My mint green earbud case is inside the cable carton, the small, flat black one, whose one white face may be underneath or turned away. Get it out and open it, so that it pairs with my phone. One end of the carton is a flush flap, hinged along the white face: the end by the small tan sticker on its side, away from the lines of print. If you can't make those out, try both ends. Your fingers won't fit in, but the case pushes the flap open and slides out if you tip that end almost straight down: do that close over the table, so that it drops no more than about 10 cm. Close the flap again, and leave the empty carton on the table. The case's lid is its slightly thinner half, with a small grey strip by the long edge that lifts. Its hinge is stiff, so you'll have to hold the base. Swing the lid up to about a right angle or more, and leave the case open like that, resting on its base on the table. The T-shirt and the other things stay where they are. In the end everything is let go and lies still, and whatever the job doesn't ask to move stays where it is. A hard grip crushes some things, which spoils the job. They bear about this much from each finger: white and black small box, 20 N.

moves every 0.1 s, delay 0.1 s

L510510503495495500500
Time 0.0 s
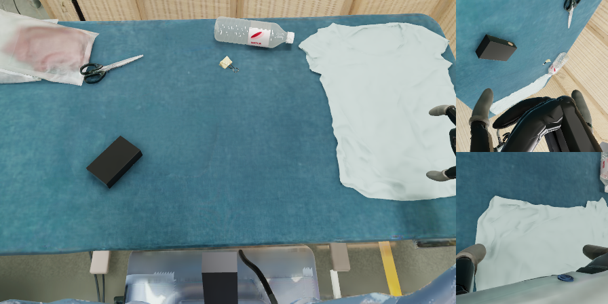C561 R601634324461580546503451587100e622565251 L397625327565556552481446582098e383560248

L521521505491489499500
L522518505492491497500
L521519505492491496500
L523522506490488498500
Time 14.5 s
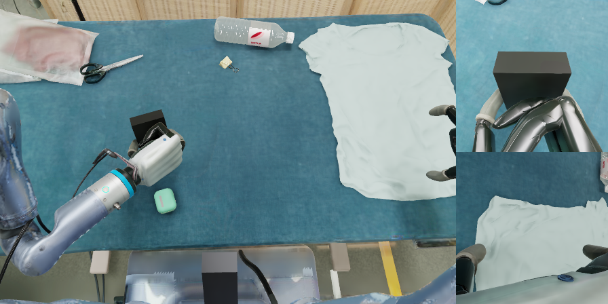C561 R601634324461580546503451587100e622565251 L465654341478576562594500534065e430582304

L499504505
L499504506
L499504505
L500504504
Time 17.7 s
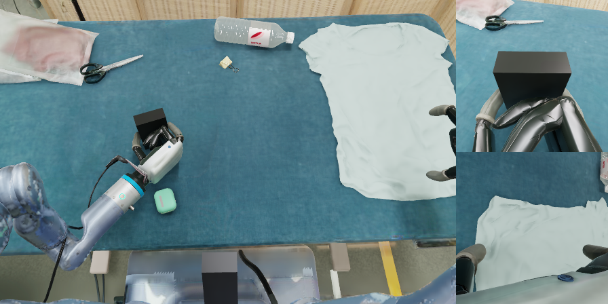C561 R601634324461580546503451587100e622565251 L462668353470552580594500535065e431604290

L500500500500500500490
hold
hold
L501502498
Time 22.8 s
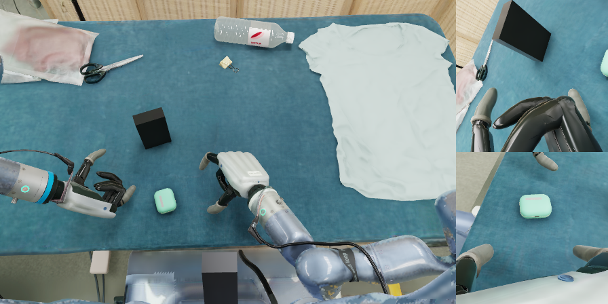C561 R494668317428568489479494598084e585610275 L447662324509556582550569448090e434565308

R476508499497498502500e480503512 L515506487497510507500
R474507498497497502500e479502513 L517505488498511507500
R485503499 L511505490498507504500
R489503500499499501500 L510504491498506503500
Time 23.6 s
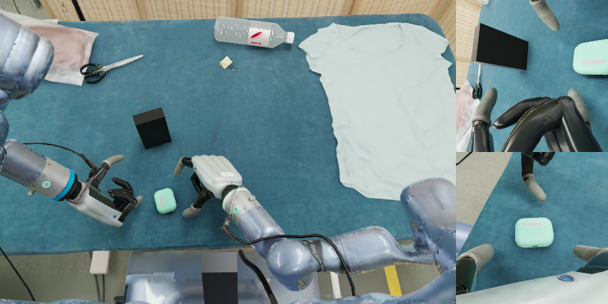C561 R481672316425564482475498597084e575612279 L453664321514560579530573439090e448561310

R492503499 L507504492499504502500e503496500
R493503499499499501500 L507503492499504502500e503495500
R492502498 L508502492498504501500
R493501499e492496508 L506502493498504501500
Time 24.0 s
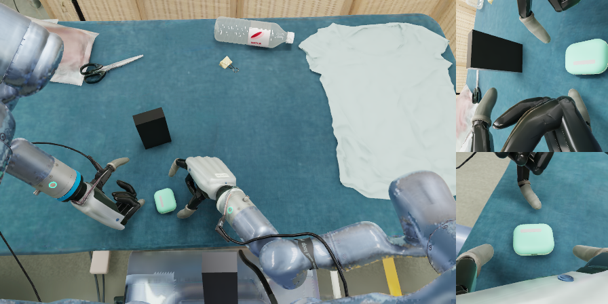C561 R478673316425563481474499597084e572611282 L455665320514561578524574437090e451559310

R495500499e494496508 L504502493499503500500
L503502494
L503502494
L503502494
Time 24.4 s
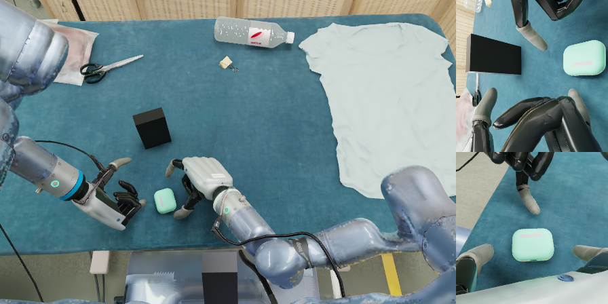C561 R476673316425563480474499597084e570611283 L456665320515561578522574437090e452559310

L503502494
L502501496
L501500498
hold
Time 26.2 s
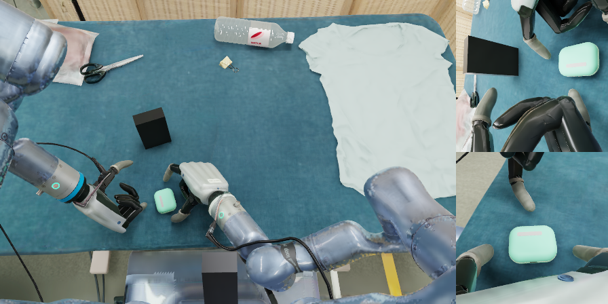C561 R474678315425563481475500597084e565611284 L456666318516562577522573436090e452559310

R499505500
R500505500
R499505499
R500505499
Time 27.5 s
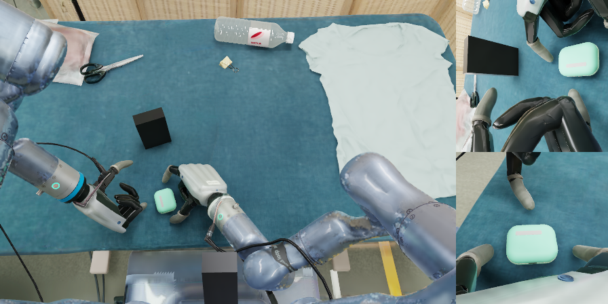C561 R473680315424562481475499597060e558608288 L456666318516562577522573436090e452559310

R500500500500500500460
R500500499500500500460
R500500500500500500460
R500500500500500500460
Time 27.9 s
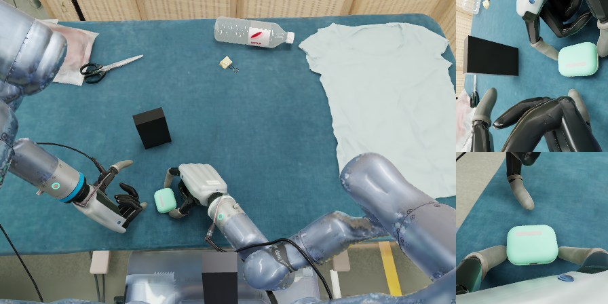C561 R473680316424562481475499597052e558608288 L456666318516562577522573436090e452559310

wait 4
L502502501
L503505502
L503505502
L503505503
L504505503
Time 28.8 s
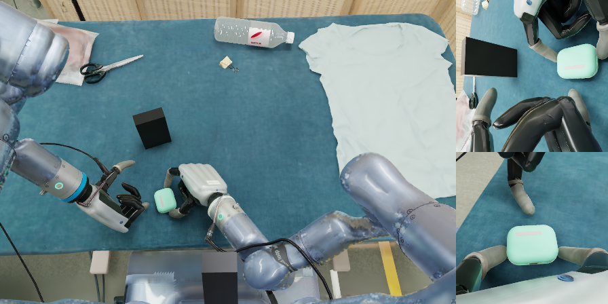C561 R473680316424562481475499597052e558608288 L457667319516562577522573436090e452560310

L504505503
L504504502
L505504503
L506502503
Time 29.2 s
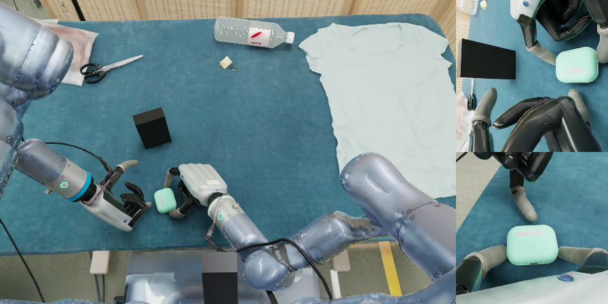C561 R473680316424562481475499597052e558608288 L459668320516562577523573436090e453561309

L506501503
L506501502
L506501502
L506500502
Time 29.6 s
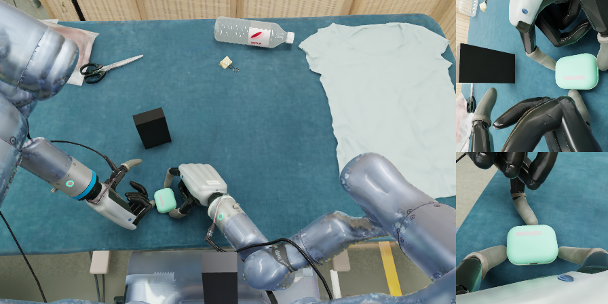C561 R473680316424562481475499597052e558608288 L460669321516562577522573436090e454561309

L500500500
L500500500
hold
hold
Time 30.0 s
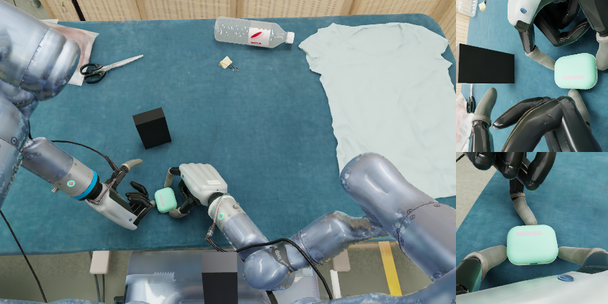C561 R474680316424562481475499597052e558608288 L461669320516562577522573436090e455561309

hold
L502499502
L503498503
L503496503
L503494503
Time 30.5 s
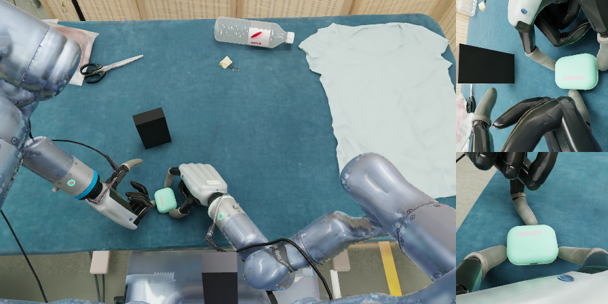C561 R474680316424562481475499597052e558608288 L461669321516563576522573436091e455561309

L503493503
L504492502
L505492502
L506492502
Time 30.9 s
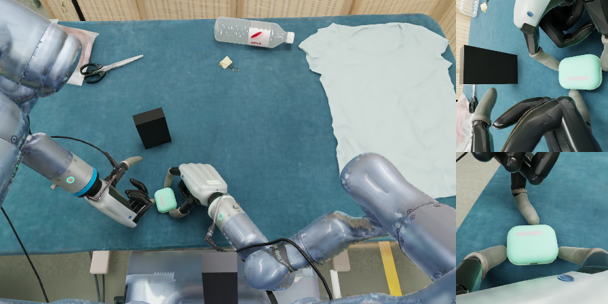C561 R474680316424562481475498597052e558608288 L461667321516562577521573436091e456559309

L506492502
L505492502
L503493501
L503494500
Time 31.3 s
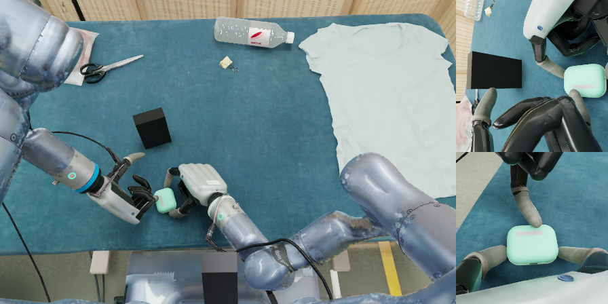C561 R473680316424562481475499597052e558608288 L463664322517562577522573436091e457557309

L499495499
L495495499
L492496498
L492498497
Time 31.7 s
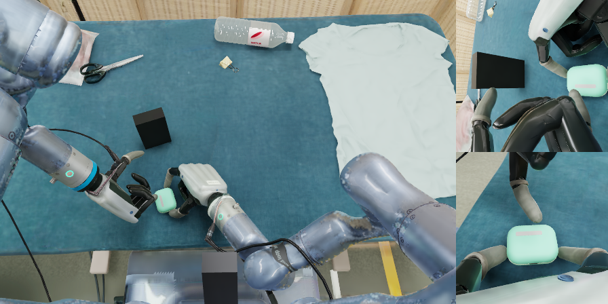C561 R473680316424562481475499597052e558608288 L462662322517562577522574436091e457556309

L493503498
L495506498
L497507499
L498505499
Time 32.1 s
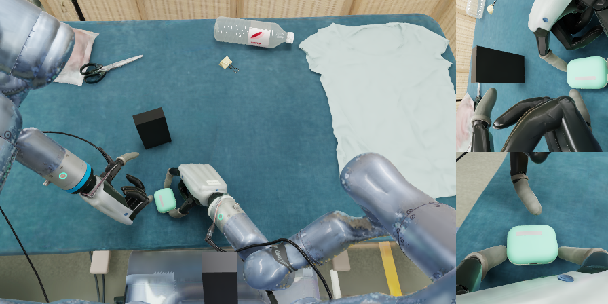C561 R473680316424562481475499597052e558608288 L460663321516562577523573436091e455556309

L499506500
L500507499
L501507499
L501504500
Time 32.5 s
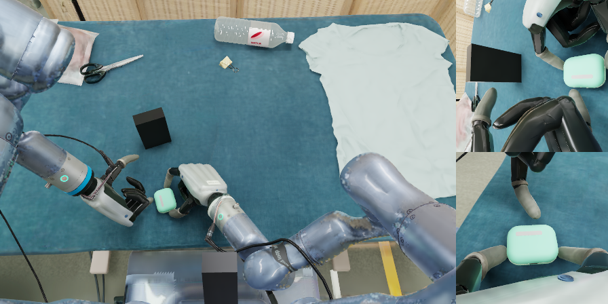C561 R473680316424562481475499597052e558608288 L460665321516562577523573436092e454558309

hold
hold
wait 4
L498503499
L497506499
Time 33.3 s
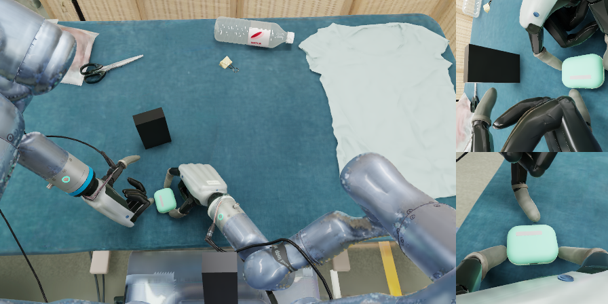C561 R473680316424562481475499597052e558608288 L460666321516562577522573436092e454559309

L498506499
L500505500
L501506500
L502505500
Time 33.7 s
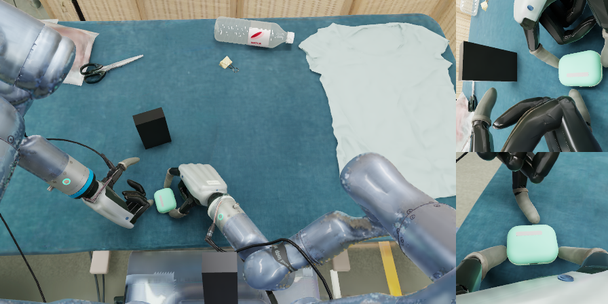C561 R473680316424562481475499597052e558608288 L459668321516562577522573436092e454561309

L503503501
L505501502
L506500502
L506500501
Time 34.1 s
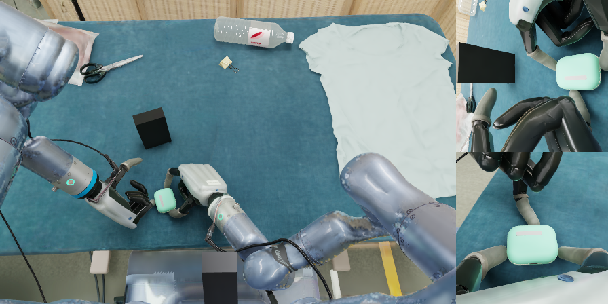C561 R473680316424562481475499597052e558608288 L460669321516562577522573436092e454562309

L506500501
L500500500
L500500500500500500500
L500499500
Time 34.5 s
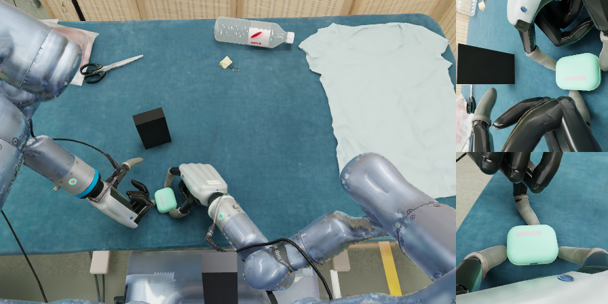C561 R474680316424562481475499597052e558608288 L461669322516562577522573436092e455561309

hold
hold
hold
L502499500
L503499501
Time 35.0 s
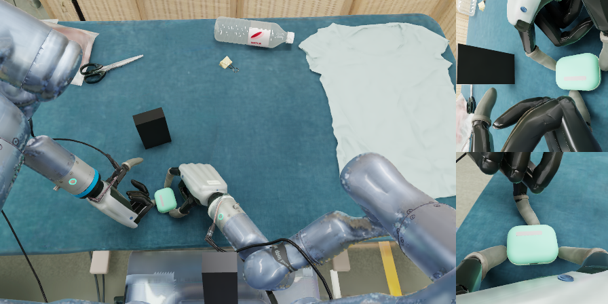C561 R473680316424562481475499597052e558608288 L461669321516562577521574436092e455561309

L503498501
L504496501
L504495501
L504494501
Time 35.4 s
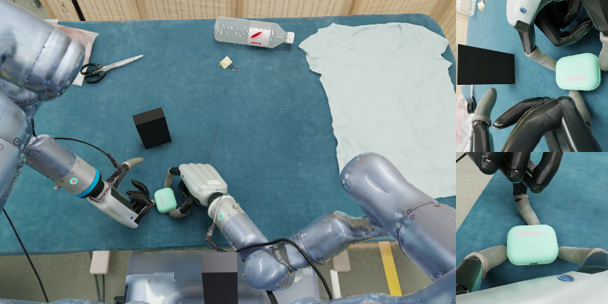C561 R473680316424562481475499597052e558608288 L461669321515563576521574436092e456561309

L504495502
L504496502
L504497501
L504497501
L504497501
L504497501
L503498501
L503498501
L504497501
L505496501
L506494501
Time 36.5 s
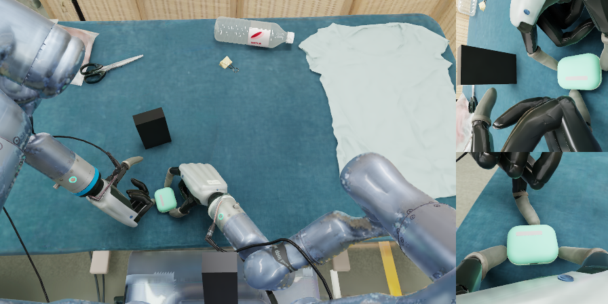C561 R474680316424562481475498597052e558608288 L461668322515563577521574436092e456560309

L506494501
R499501498 L505495501
R499500498 L505497501
R499500498 L504498500
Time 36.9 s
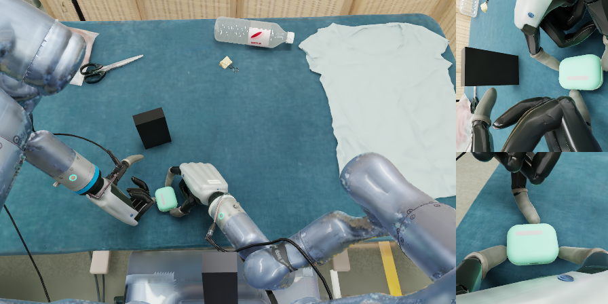C561 R474680316424562482475498597052e558608288 L461667322515563577521574436092e457559309

R498500498 L504498500
R498500498 L504498500
R498500497 L504498500
R498500497 L504499500
R498500498 L504499500
R498500498 L505496500
R498500497 L505493501500500498500
R498500497 L506492501
R498500498 L506492501
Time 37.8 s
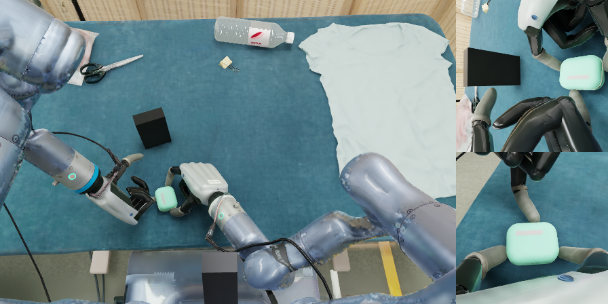C561 R474680316424562482475498597052e558608288 L461665322515563577521574436092e457558309

R498500498 L507492501
R498500497 L507492501
R498500497 L508493501
R498500498 L508493501
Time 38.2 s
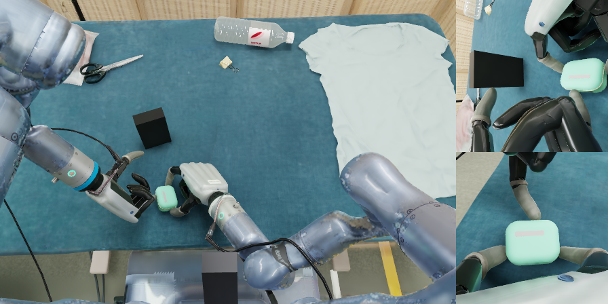C561 R474680316424562482475498597052e558608288 L462663322515563577521574436092e458555309

R498500498 L502493499
R498500498 L495493497
R499500498 L489496495
L487500496
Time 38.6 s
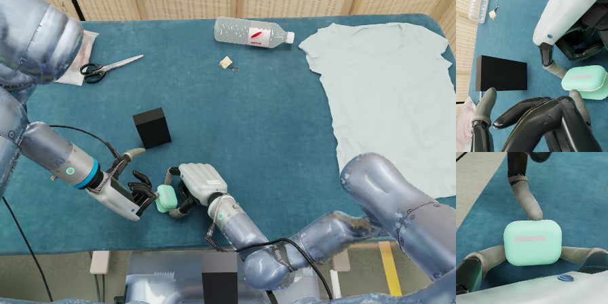C561 R473680315424562481474499597052e558608288 L463660322517562577523574436092e457554309

L490505496
L492508497
L493509498
L494507498
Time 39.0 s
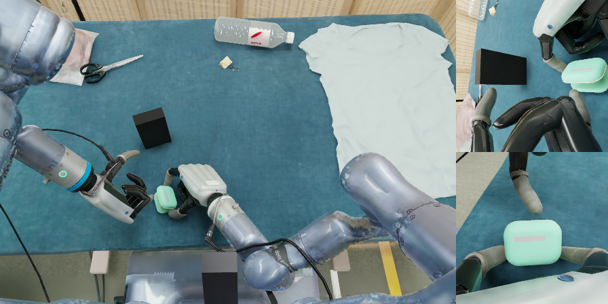C561 R473680315424562480474499597052e558608288 L461661321517562577523573436092e456555309

L496507498
L497509499
L497510499
L496508498
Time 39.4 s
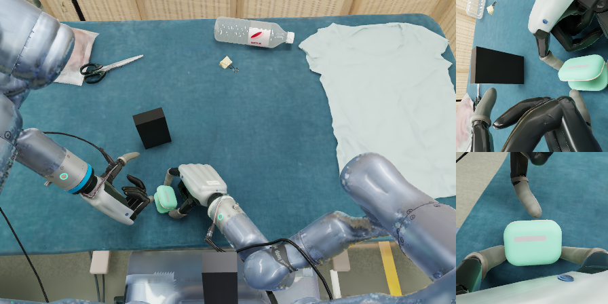C561 R473680315424562481474499597052e558608288 L460663321517562577523573436092e455557309

L497505498
L497503499
L497502499
L497502499
L497502499
L497502499
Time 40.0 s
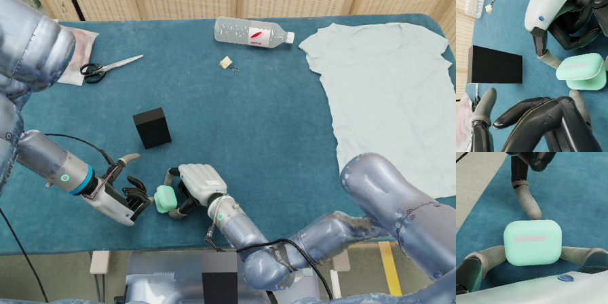C561 R473680315424562481474499597052e558608288 L460664321516562577523573436092e455557309

L498501499
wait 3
L502500500
L505499501
L508499502
L508499503
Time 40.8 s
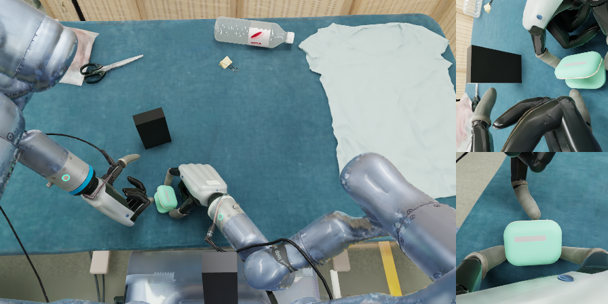C561 R473680315424562481475499597052e558608288 L461664321516562577522573436092e456557309

L508499502
L508498502
L509498502
L506499502
